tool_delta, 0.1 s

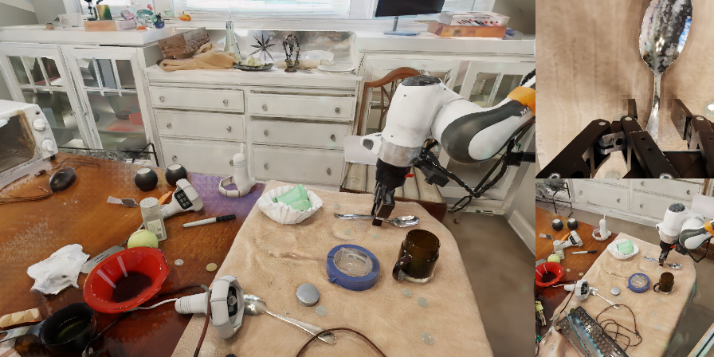R 275 492 626, -8 100 2, -21 0 -98, 35. Camera 511, 0 52 86, 100 0 0

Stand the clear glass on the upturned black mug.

R500500497500499500521
